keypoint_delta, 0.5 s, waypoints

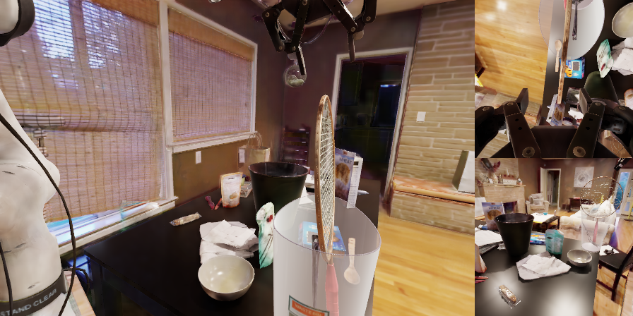R 133 -74 372, 39 82 41, -89 22 41, 66. Camera 531, 0 20 98, 100 -2 0

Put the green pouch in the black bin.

R466546694485516503466536418
